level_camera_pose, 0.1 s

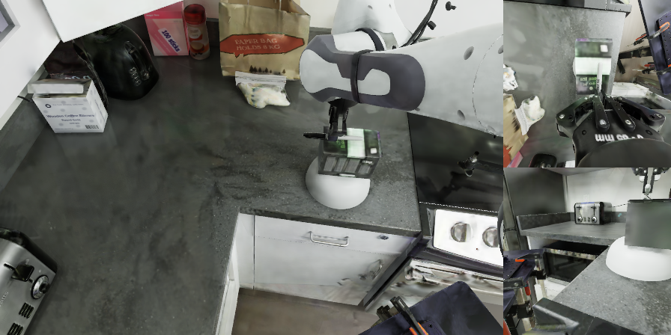R 186 649 556, 3 100 -3, -11 -2 -99, 10. Camera 836, 0 81 58, 100 0 0
R547662389503600497489498401010

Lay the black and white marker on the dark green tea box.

R553662389500600500490500400000
